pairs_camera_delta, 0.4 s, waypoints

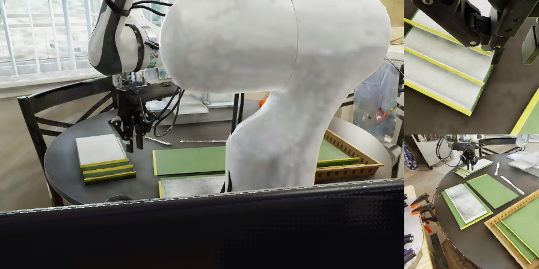R -180 32 996, 0 94 35, 70 -25 67, 27. Camera 433, 0 -94 -34

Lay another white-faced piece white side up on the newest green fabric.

position x=-43 y=-15 z=-21 rotation rx=-0.4 ry=-29.6 rz=-11.1 grip=+1
